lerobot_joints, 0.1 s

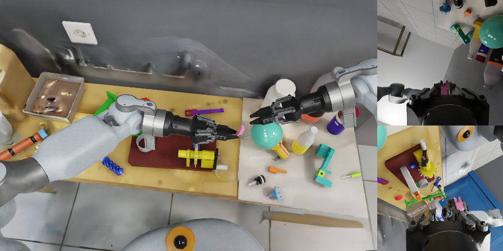R joints 15 8 -65 87 -105 23 72, 423 -265 284, 13 89 -43, -79 35 49, 33. L joints -8 -65 68 -77 95 -2 -55, 394 -203 271, -35 -93 -9, 89 -30 -35, 16. Camera 84 -4 991, 45 -10 -89, -23 -97 0
{"right_j1.pos": 15.4, "right_j2.pos": 7.5, "right_j3.pos": -65.5, "right_j4.pos": 87.5, "right_j5.pos": -105.3, "right_j6.pos": 23.3, "right_j7.pos": 71.6, "right_grip.pos": 32, "left_j1.pos": -7.9, "left_j2.pos": -65.4, "left_j3.pos": 68.0, "left_j4.pos": -77.2, "left_j5.pos": 95.1, "left_j6.pos": -2.4, "left_j7.pos": -55.4, "left_grip.pos": 16}

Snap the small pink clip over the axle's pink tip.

{"right_j1.pos": 18.4, "right_j2.pos": 6.0, "right_j3.pos": -63.8, "right_j4.pos": 89.0, "right_j5.pos": -110.5, "right_j6.pos": 24.9, "right_j7.pos": 74.7, "right_grip.pos": 33, "left_j1.pos": -7.9, "left_j2.pos": -65.4, "left_j3.pos": 68.0, "left_j4.pos": -77.2, "left_j5.pos": 95.1, "left_j6.pos": -2.4, "left_j7.pos": -55.4, "left_grip.pos": 0}
